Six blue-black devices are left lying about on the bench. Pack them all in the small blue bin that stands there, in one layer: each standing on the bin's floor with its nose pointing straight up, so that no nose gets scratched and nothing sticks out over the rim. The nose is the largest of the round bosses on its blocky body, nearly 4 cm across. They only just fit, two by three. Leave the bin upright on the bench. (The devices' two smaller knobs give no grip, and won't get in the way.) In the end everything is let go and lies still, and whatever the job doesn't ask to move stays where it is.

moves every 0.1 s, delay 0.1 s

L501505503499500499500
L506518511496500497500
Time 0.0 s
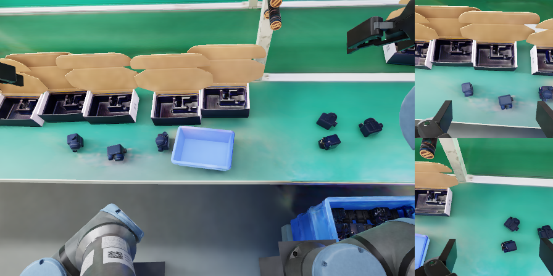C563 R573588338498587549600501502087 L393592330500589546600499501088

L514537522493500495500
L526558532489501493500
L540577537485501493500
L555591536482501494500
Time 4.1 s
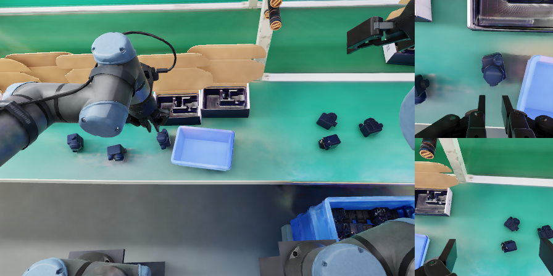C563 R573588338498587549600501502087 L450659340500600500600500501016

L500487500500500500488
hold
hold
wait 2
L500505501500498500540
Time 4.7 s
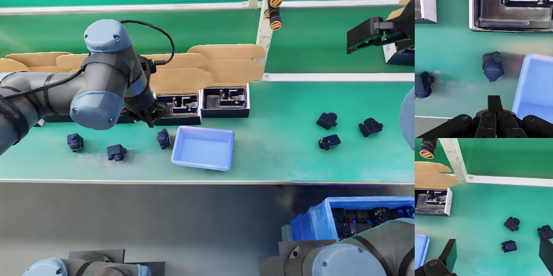C563 R573588338498587549600501502087 L450654340500600500600500501001

L501510502500496500540
L501515502500495500540
L501515501500495500540
L501515501500495500537
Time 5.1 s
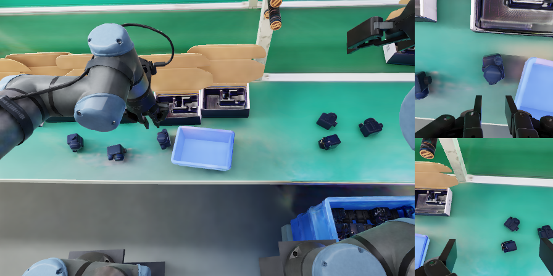C563 R573588338498587549600501502087 L450658341500600500600500505033

L501514502500495500525
L501509501500497500512
L501509501500497500500
L501509500500497500500
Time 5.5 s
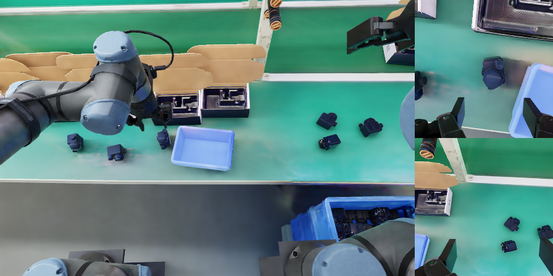C563 R573588338498587549600501502087 L451662341500600500599500511065

L501510501500496500500
L500509500500497500500
L500508501500497500500
L500508500499497500500
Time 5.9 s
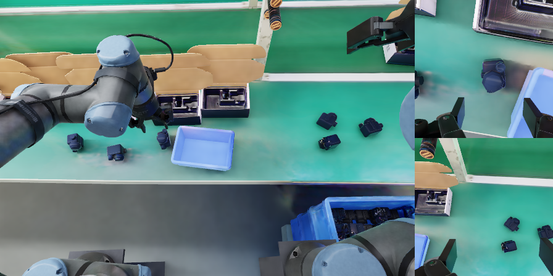C563 R573588338498587549600501502087 L451665342500600500599500515065

L501507501
L501507500500498500500
L501506501
L500505500500498500500
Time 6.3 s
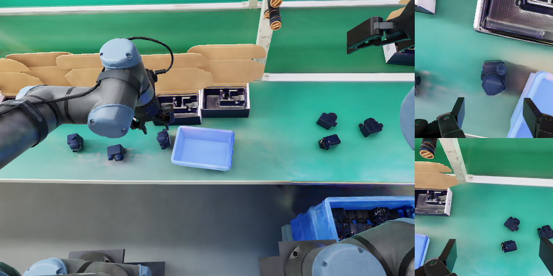C563 R573588338498587549600501502087 L451667342500600500598500517065

L500505500
L500504500500498500500
L500504501
L500504500
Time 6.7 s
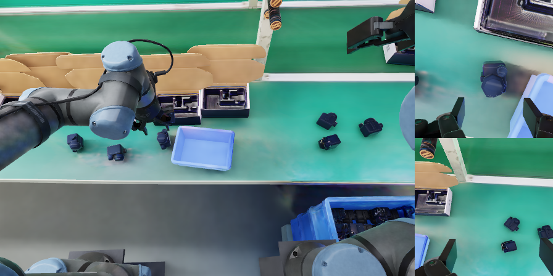C563 R573588338498587549600501502087 L451669342500600500598500519065

L500504500500499500500
L500503500
L500503500500498500500
L501503500
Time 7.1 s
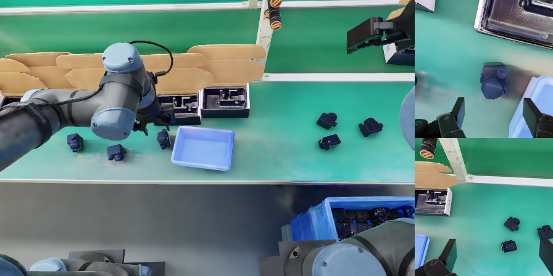C563 R573588338498587549600501502087 L451670342500600500598500521065

L501504500
L501504500499499500500
L500503500
L500503499
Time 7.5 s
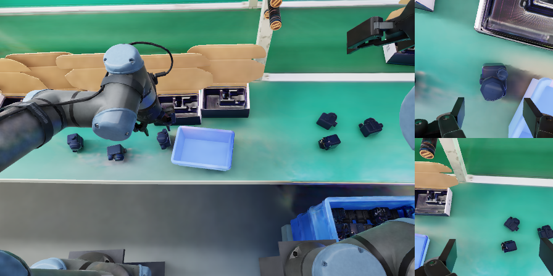C563 R573588338498587549600501502087 L451671343500600500598500522065

L500502500500499500500
L500503500
L500503500
L500502500
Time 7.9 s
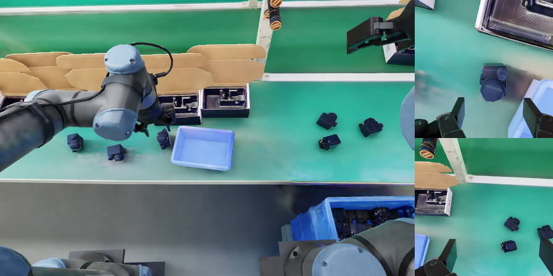C563 R573588338498587549600501502087 L451672343500600500597500523065

hold
hold
hold
L500505499500499500490
L501510499500499500490
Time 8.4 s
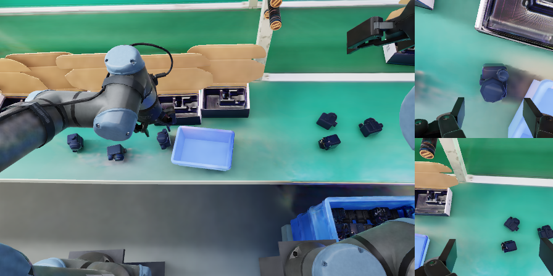C563 R573588338498587549600501502087 L451672343500600500597500523064

L501514499500499500490
L501513500
L500513500
L500513500
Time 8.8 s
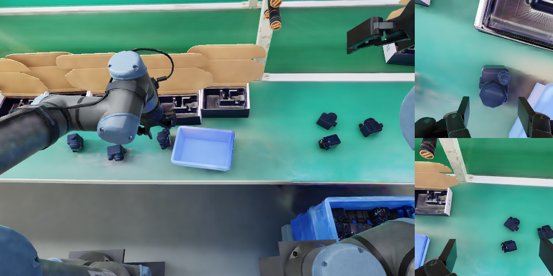C563 R573588338498587549600501502087 L451676343500600500597500524054

L500514499
L500513499
L500512499
L501509500
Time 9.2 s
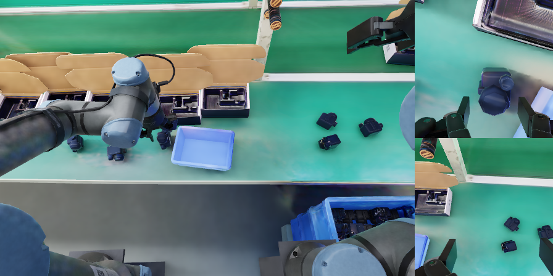C563 R573588338498587549600501502087 L451681343500600500597500524054

L501506500
L500504500
L500502499500500500460
L500501499500500500460
